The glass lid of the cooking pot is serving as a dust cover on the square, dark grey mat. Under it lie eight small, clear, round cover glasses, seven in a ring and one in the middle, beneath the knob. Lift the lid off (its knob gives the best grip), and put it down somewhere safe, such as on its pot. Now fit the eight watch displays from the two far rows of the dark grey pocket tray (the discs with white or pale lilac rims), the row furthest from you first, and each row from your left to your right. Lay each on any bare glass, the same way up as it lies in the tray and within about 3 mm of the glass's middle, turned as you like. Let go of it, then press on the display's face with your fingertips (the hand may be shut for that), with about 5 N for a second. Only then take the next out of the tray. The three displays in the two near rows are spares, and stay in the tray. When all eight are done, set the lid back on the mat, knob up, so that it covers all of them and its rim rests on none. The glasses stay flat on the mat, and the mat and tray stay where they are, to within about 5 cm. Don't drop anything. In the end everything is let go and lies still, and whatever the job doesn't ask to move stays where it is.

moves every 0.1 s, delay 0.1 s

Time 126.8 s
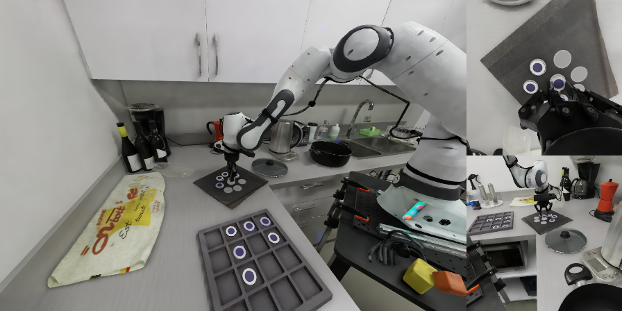C528 R494623408500600500523500403035e584487382

hold
hold
hold
hold
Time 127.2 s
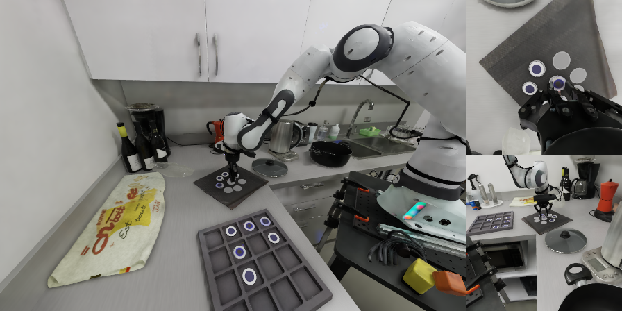C528 R494623408501600499523499403035e584487382

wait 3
R496503500
R494505499
R494507499
R494509500
R495510500
R495512500
R495513500
R495513500
R495512501
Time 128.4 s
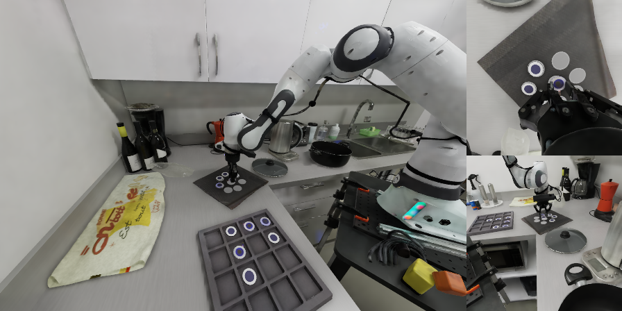C528 R495624407501600499523499403035e584487382

R495510501
R494509502
R494509502
R495508502
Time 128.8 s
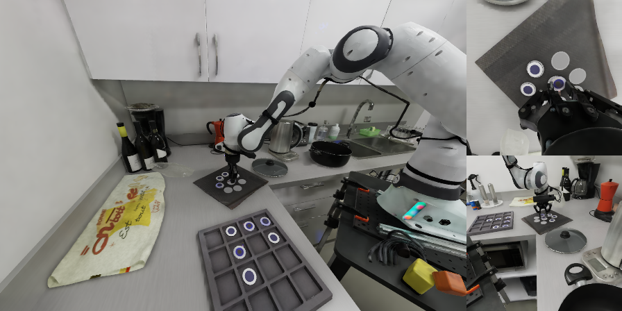C528 R495625407500600499523499403035e584488382

R495506502
R495504503
R496501503
R497500503
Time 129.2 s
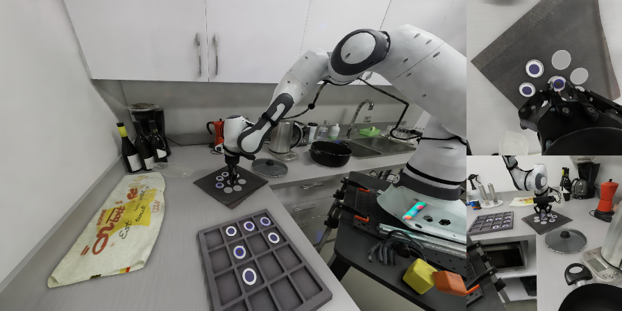C528 R494627407500600499523499403035e583489382

R499499502
hold
R502499500
R503500500
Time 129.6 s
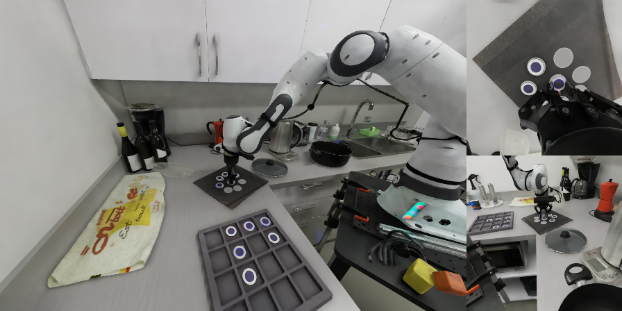C528 R493627408499600500524500403035e582490382

R503500500
R503500500
R503500499
R502499499
R502499499
R502499499
R502499499500500499516
R502499499500500500516
R501498499500500500516
